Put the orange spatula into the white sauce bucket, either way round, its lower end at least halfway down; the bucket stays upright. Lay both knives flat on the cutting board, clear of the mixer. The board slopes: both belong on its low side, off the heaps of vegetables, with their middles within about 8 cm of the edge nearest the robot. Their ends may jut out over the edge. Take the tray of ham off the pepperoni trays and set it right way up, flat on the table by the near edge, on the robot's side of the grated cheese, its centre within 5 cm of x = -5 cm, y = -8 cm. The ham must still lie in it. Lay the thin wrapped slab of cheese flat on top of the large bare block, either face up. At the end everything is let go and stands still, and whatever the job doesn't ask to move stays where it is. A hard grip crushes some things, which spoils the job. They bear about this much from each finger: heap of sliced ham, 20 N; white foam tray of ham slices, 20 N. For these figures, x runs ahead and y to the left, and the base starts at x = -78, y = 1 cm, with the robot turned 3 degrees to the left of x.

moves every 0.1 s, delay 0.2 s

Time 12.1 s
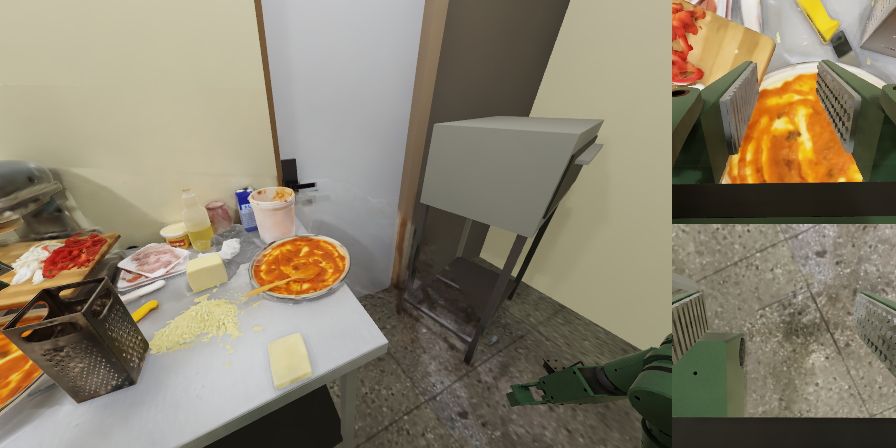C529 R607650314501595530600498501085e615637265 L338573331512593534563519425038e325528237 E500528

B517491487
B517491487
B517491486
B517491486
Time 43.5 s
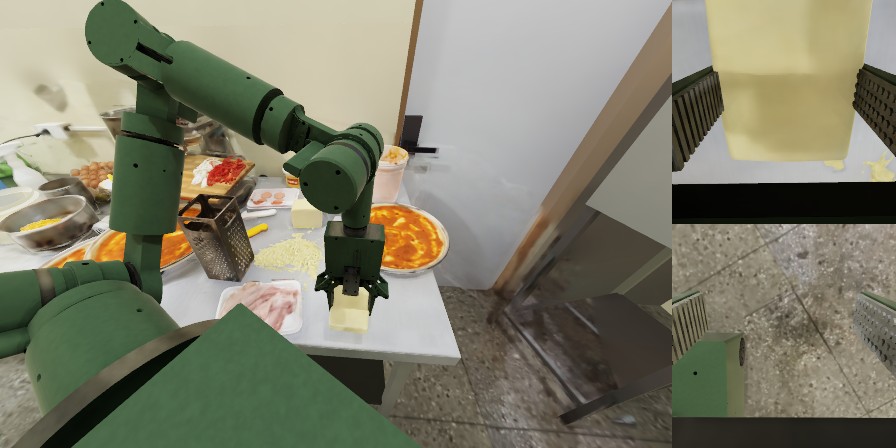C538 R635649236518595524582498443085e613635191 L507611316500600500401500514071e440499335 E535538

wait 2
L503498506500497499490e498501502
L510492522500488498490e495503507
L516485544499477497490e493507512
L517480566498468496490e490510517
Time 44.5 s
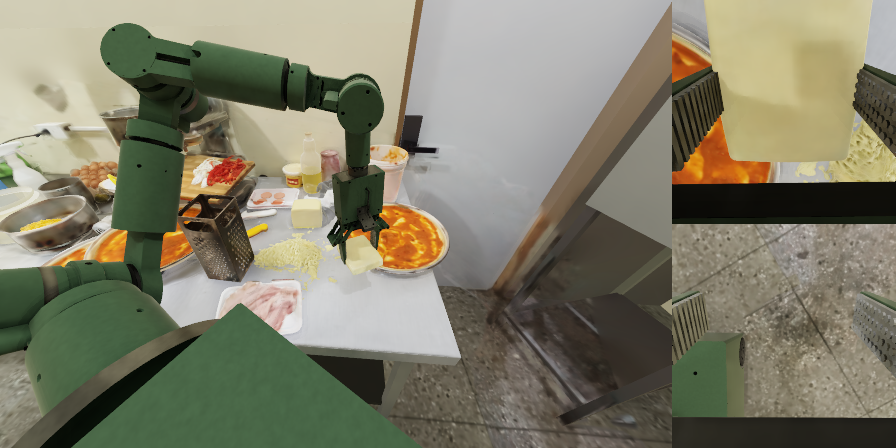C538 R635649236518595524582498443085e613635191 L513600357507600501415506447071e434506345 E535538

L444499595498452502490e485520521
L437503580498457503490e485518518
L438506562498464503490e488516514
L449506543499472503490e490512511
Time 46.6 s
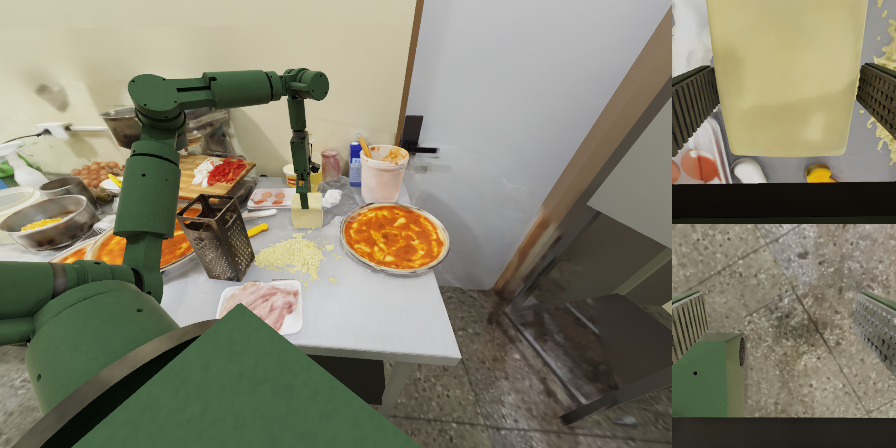C538 R635649236518595524582498443085e613635191 L476605412501600500499500400083e424518358 E535538

L500494500
L500488500
L501487500
L501488500
L498488499500500500462
L494489497500500500462
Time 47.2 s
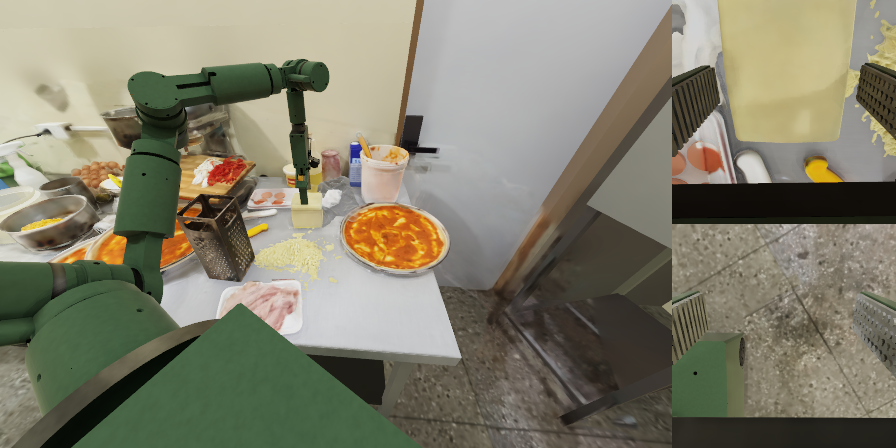C538 R635649236518595524582498443085e613635191 L476599412500600500499500400083e424517358 E535538

L494489497500500500472
L494488497500500500492
L494489497500500500507
L494489497
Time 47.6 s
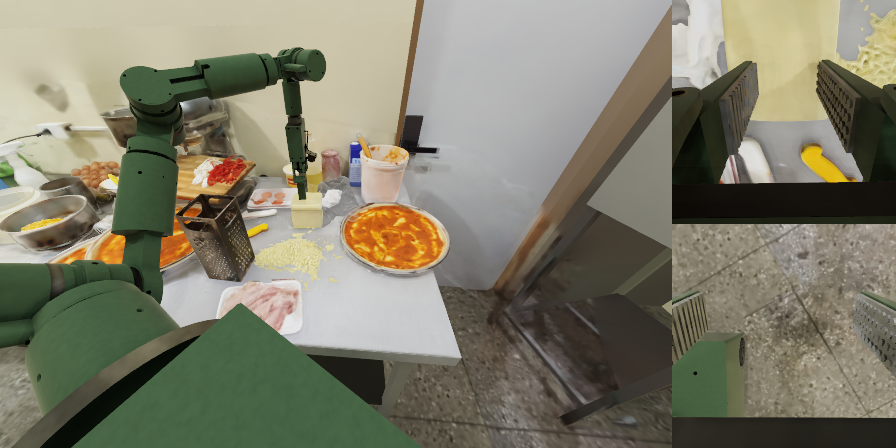C538 R635649236518595524582498443085e613635191 L473594410500600500499500400042e423515356 E535538

L494488497
L494489497
L497494498
hold
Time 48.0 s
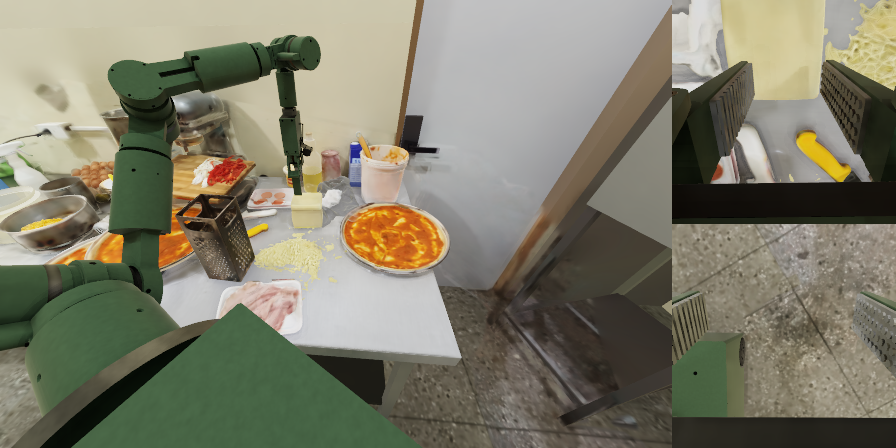C538 R635649236518595524582498443085e613635191 L471589409500600500499500400044e421513355 E535538

hold
hold
L490505497498493502500e499499499
L469514491495478507500e499497498
L456517487493469510500e499495497
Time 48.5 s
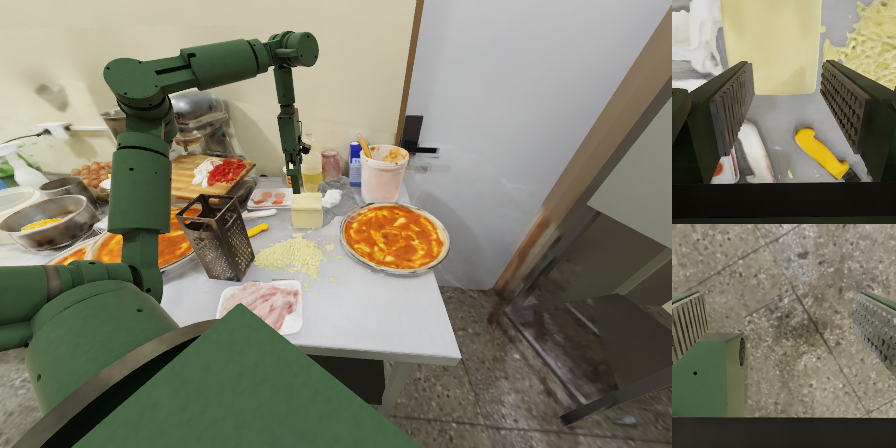C538 R635649236518595524582498443085e613635191 L469590408499600499504499400044e421512355 E535538

L465512488494476508500e500496498
L486505495498490503500e500499499
L498501500
hold
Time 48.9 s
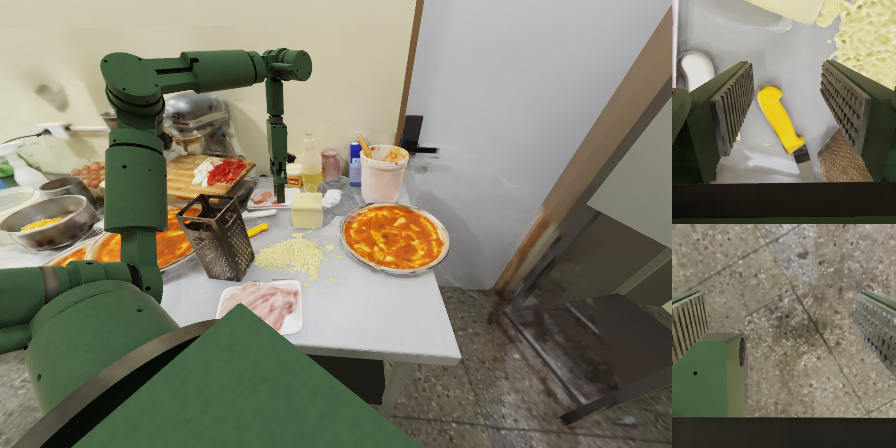C538 R635649236518595524582498443085e613635191 L455595404490599490537494407044e420511354 E535538

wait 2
L487513498498493504500e501502502
L459539491496479512500e500507506
L439555483494470518500e497510509
L450541482495476514500e498509508
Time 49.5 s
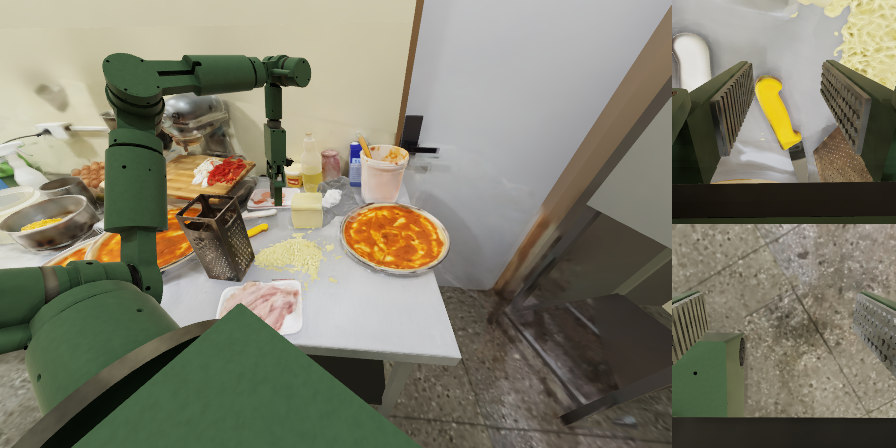C538 R635649235518595524582498443085e613635191 L447603403483597485552495415044e420512355 E535538

L480516491498491506500e498503503
L497502499
hold
hold
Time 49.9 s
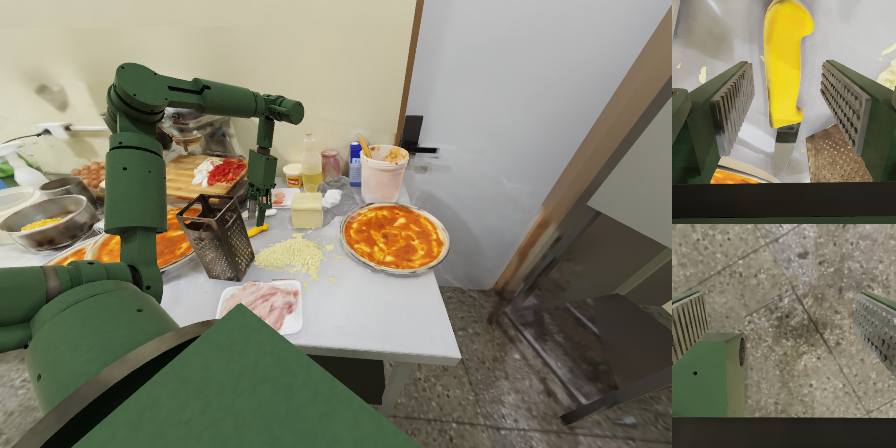C538 R635649236518595524582498443085e613635191 L434614398475594476569500428044e419514357 E535538

hold
L499505499
L498508498500501500500
L498508498
L499507498500501499500
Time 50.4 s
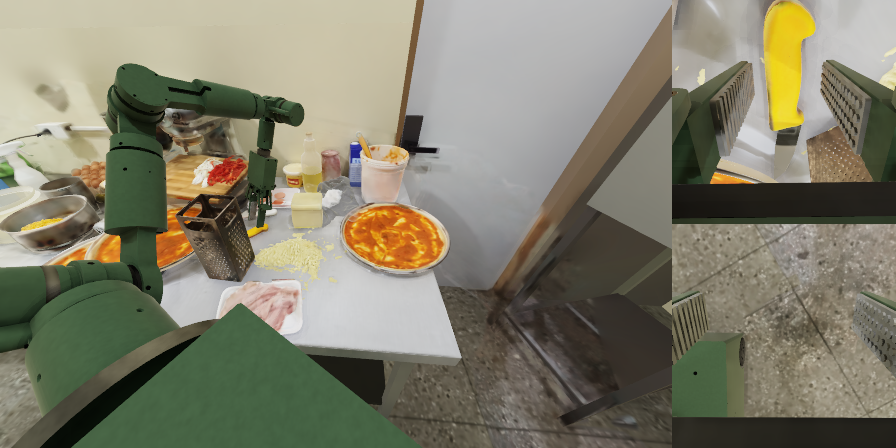C538 R635649236518595524582498443085e613635191 L434616398475594476568500427044e419514357 E535538

L499505498
L499505499
L499505499
L498505499
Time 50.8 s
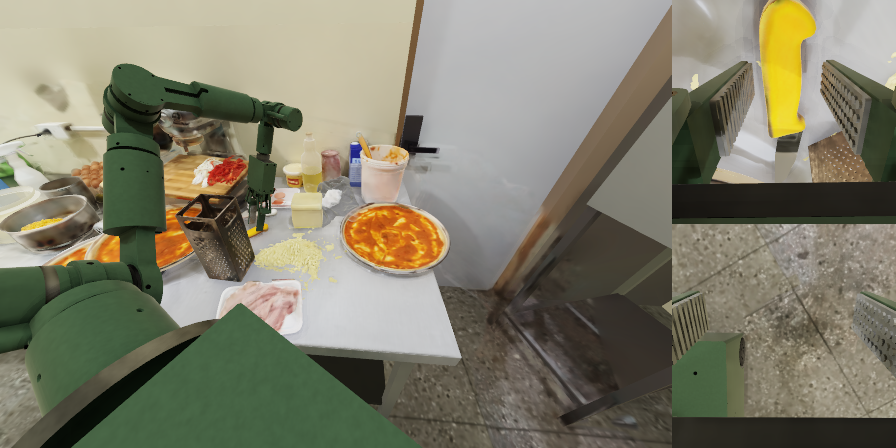C538 R635649236518595524582498443085e613635191 L433618397476594477568499426044e417515357 E535538

L498505499
L499503499
L499502499
L499503499
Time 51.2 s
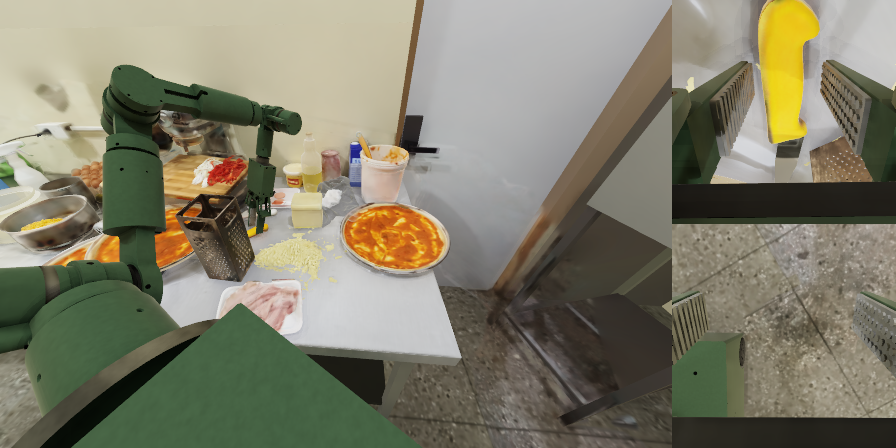C538 R635649236518595524582498443085e613635191 L433620397475594476568499426044e417515357 E535538

L499503500
L499503500
L500503499
L500503499
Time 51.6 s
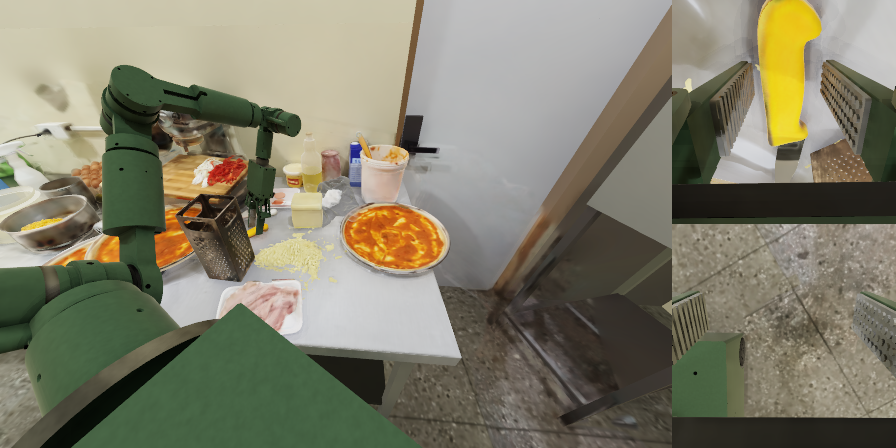C538 R635649236518595524582498443085e613635191 L432621396476594477568499426044e416515358 E535538

L499503499
L499502499
hold
L500500501501500500474
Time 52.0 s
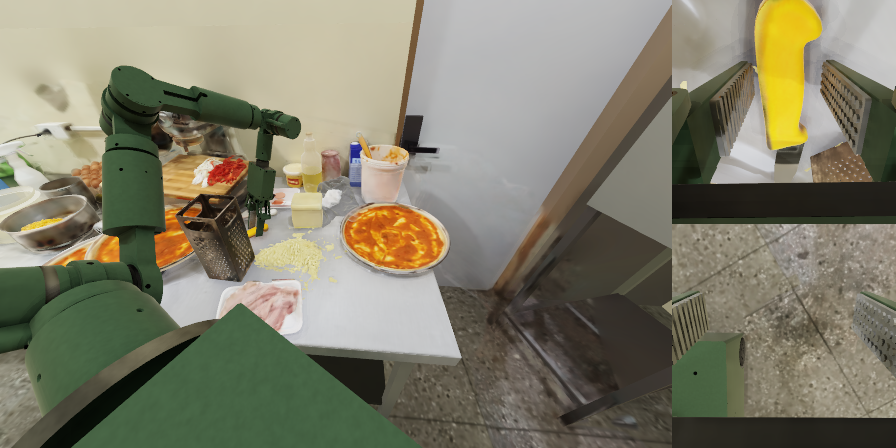C538 R635649236518595524582498443085e613635191 L432622396475594476568499426044e416515358 E535538

L500500501501500500474
L500500500500500500483
L500500500500500500487
L500501500500500500487
